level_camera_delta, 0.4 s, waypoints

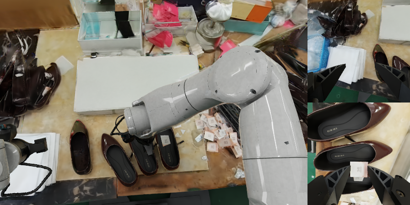R -24 832 211, 0 100 -1, -27 1 96, 43. L -403 684 154, -24 90 36, 95 15 26, 89. Camera 915, 0 91 41, 100 0 0

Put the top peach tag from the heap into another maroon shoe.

R483499498501490500496 L500500500500500500501
